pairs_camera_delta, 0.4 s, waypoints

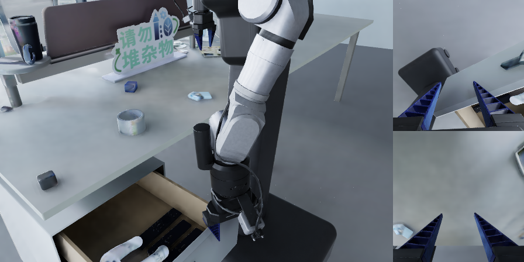R 41 -389 1396, 0 86 52, 61 -41 68, 71. L 90 254 759, 10 89 45, -93 25 -27, 73. Camera 754, 0 -86 -51

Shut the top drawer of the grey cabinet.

R: position x=+0 y=+0 z=+0 rotation rx=+0.1 ry=+0.0 rz=+0.0 grip=+1 | L: position x=-58 y=-23 z=+40 rotation rx=+1.9 ry=-17.0 rz=-4.2 grip=+1
